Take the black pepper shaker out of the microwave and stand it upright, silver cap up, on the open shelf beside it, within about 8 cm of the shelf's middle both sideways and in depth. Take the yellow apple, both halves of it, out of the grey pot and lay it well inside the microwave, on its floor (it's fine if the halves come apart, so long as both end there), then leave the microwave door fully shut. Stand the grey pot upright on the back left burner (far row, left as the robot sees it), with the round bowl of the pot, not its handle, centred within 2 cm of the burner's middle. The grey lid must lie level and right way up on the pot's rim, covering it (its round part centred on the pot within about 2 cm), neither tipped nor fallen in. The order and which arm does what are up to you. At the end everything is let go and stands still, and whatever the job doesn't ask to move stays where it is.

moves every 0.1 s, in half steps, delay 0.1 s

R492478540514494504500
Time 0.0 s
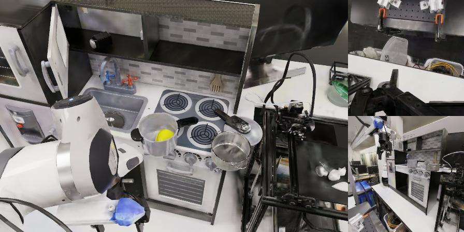C547 R471671316515595473402517505088e477589217

R484454579529488511500
R477432613541480514500
R475418628546478517500
R472414631547476520500
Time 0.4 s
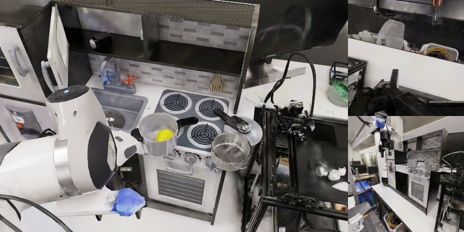C547 R468665329512599490401512500088e478589217

R470414632547476520500
R467416633546476521500
R466418634546476521500
R465420636546474521500
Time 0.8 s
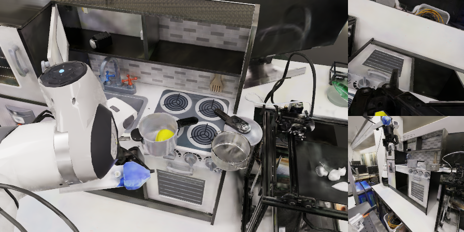C547 R465652348504599516401505491088e479588218

R465420636546474521500
R464422638546474521500
R465420639546474521500
R465420639547474520500
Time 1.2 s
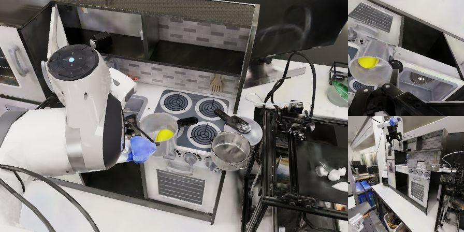C547 R460639370490590543402499479088e481587223

R467420640545474519500
R470430627541478518500
R472440617535480515500
R475448609532482513500
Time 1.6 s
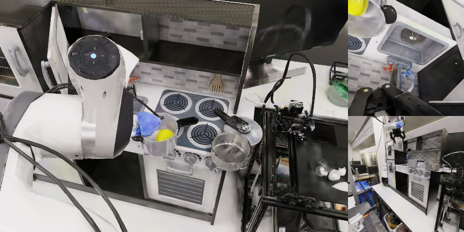C547 R456630385479579558405497470088e482586229

R480462582522486509500
R481468583521486508500
R483468588522486509500
R483466600525486509500
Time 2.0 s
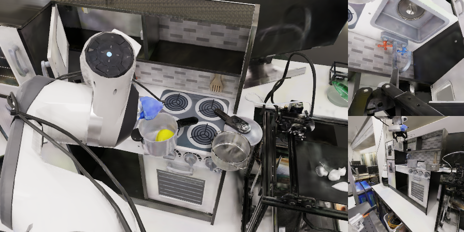C547 R454625396472571565407497464088e483586237

R487474586519488507500
R486480590517490506500
R485482599519490507500
R484482608522490507500
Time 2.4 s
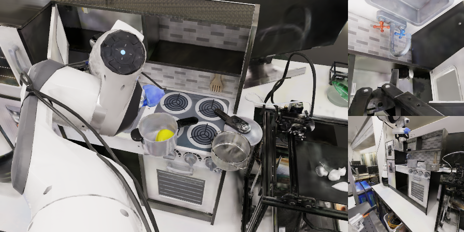C547 R452622409466562570409497459088e482586247

R488488591518490504500
R489492597517492503500
R489494601517492503500
R487492608517492503500
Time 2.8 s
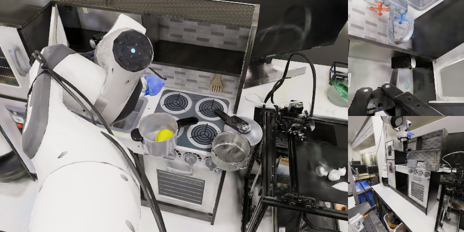C547 R451622419463557573410497456088e481588256

R488494594514494504500
R492496589512494503500
R492494580512496503500
R495492572512496503500
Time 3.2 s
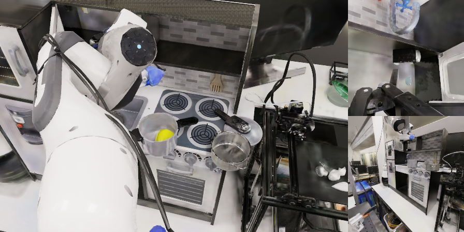C547 R449622430459553574412498453088e480590266

R498492564511496502500
R498494556509496501500
R501494548509498501500
R502494542509498501500
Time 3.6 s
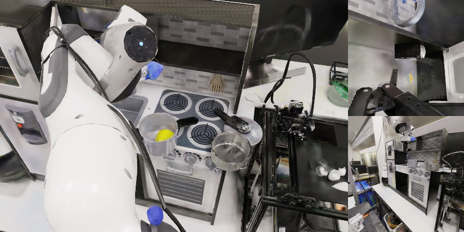C547 R448623437458550576412499452088e479593272

R503494537509498501500
R504494535508498503500
R502494534506498501500
R503494530506498501500
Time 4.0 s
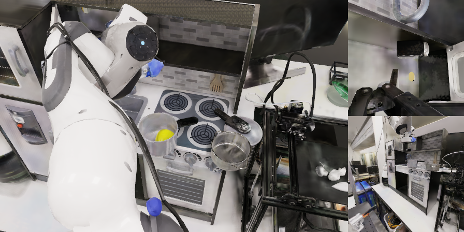C547 R448623440458549576412499452088e478594275

R501494524
R500494519
R500494514
R502494513
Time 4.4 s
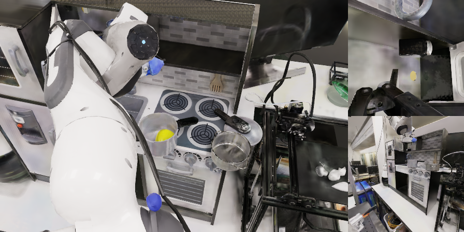C547 R448622441458548577412500452088e478595277

R503496511
R502496508
R500498507
R500500504
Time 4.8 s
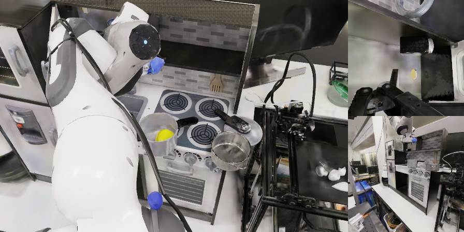C547 R448622443457547577413500451088e478596278

hold
hold
hold
hold
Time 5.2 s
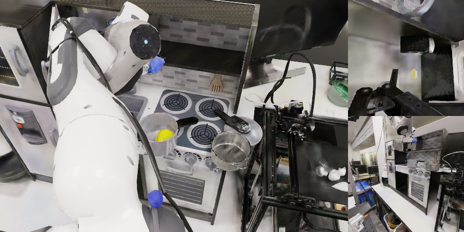C547 R448622443456546577413500451088e478596279

R497516512507500504500
R495534527514500508500
R495550542520500510500
R495560549521502511500
R492558559521502508500
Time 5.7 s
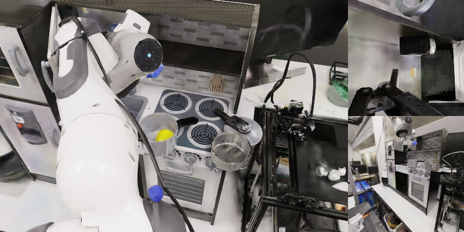C547 R447627447454538580413499450088e478598282

R486548564519502507500
R479534567514502504500
R476522570508502503500
R472514567
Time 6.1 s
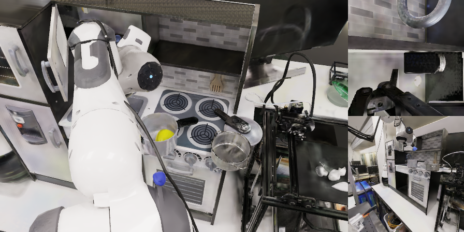C547 R445635455452531582413499450088e478604290

R469510565
R471508555
R471506546
R480504532
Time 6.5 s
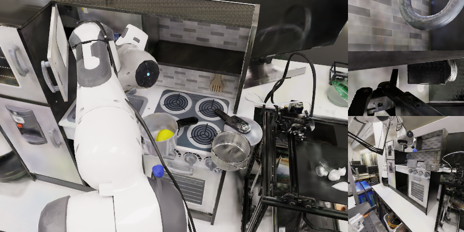C547 R442637462452529583413499450088e477610297

R487500520
R493498512
R494498506
R493498503498504496460
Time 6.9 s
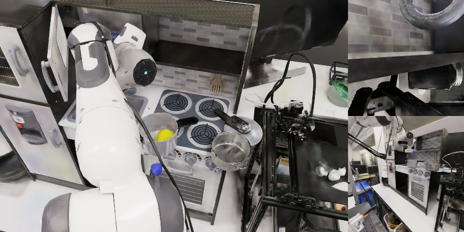C547 R441637464452528583413499450088e476613299

R493502503498502496460
R492502502498502496460
R494504501499502497460
R499504502498502499460
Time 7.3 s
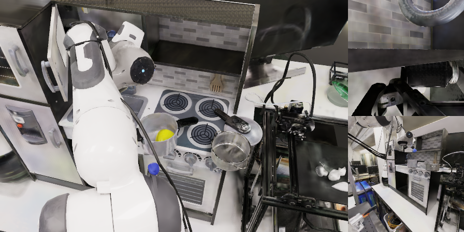C547 R440636465453529583413500451067e476613299

R502504501500500500460
R503504499500500500460
R503504499
R503504499
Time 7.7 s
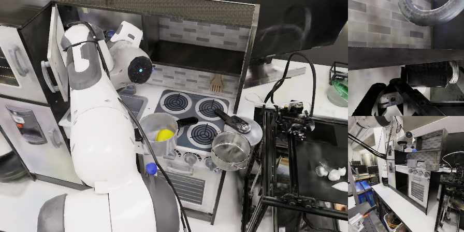C547 R440636465454529584413500451067e475613299

R503504499
R503504499
R511488483
R520474468
R533468443
R543464416
R541464401
R539468385
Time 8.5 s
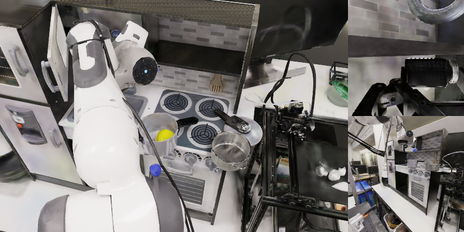C547 R447633460456529585411500454067e478607293

R537474377
R534478370498494499490
R521484391497492501490
R529486393497490501490
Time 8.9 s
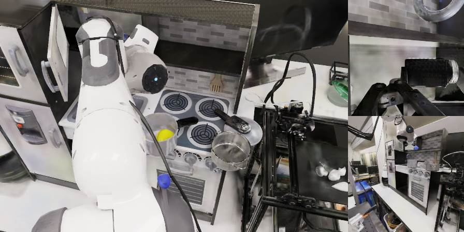C547 R454630450457529585411500455067e481600285

R537488398497492501490
R550490397500492500490
R538490413502492501490
R547490421502492501490
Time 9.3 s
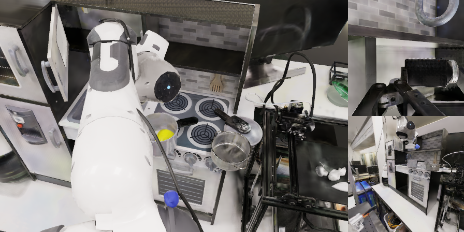C547 R462630441457530585411500455067e483595276

R556490429502494501490
R570492433502494501490
R553490441503494502490
R557490443503494502490
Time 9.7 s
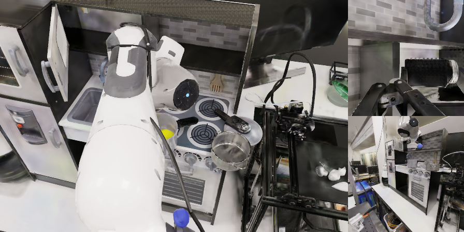C547 R472631436457531585411500455067e485592270

R559490447503494502490
R569490446503494502490
R551488452503494502490
R555488464503494502490
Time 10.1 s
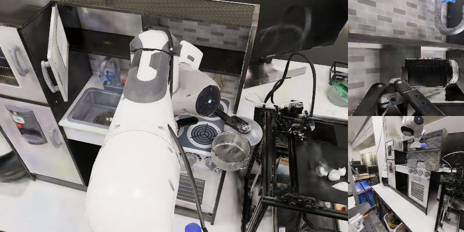C547 R484632432458531585410500455067e487591268

R558490475503494502490
R566492485503494502490
R549494486503494499490
R546496510503494499490
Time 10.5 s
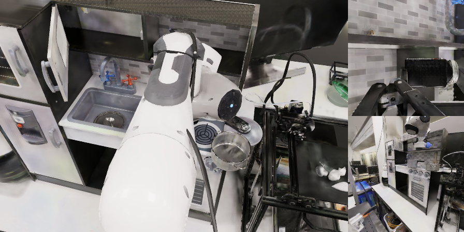C547 R495632431458530586410499457067e489591268

R543498534503494499490
R541496551503492499490
R535494550503492499490
R530498550502492501490
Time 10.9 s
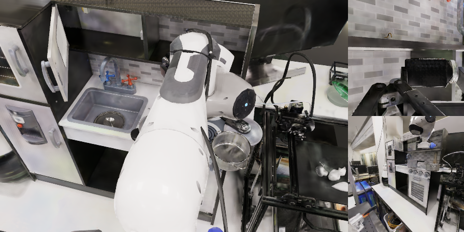C547 R502633435459530586410501457067e491593272

R524498545501494503490
R515496540501494503490
R511494535501494503490
R508492529502494504490
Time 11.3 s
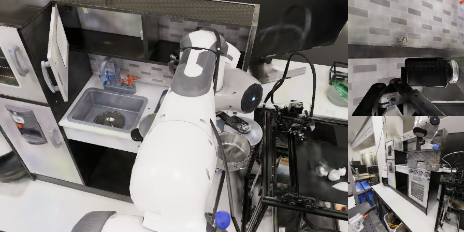C547 R507636442459531586410501457067e494596278

R505492522502494504490
R504494517501494503490
R502498513501494503490
R500504512501494503490
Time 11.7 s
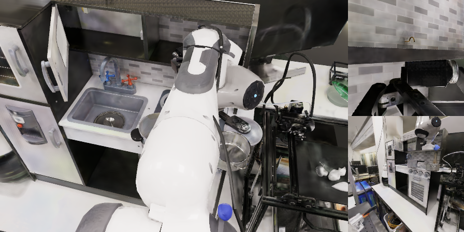C547 R508636445459530586410501457067e495598281

R498508511499494502490
R496508507499494502490
R496508502499494502490
R496508500498494503490
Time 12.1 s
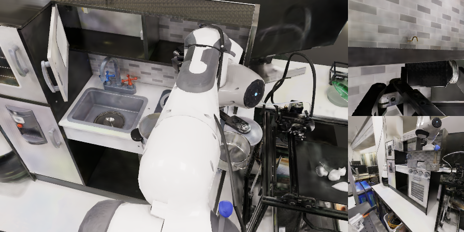C547 R509636446459529586410501457067e495599282

R494508499498494503490
R494508499498494503490
R495508497499494502490
R495508497
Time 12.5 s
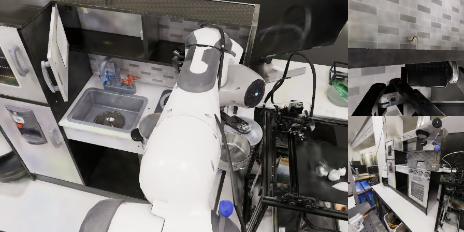C547 R509636446458529586410501456067e496599283

R495508497
R495508497
R495508497
R495508497
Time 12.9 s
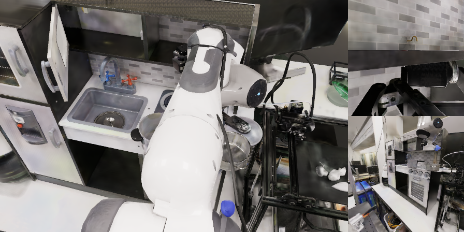C547 R509636446457529586411500455067e496600283

R495506497498498499521
R495504497498498499521
R495504497498498499521
R495496497500498500514
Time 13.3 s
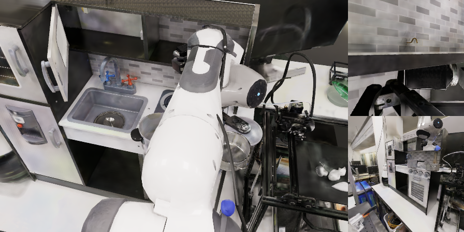C547 R509638447457530585411500455083e496600283

R505464473496508502505
R517438450494516506500
R520430442488530509476
R517430435484542511476
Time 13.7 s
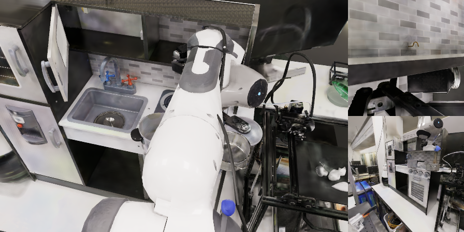C547 R511636445460531586409496459084e495599282

R500446443481548512480
R482462453480552513490
R477474462480550513500
R478480467482550514500
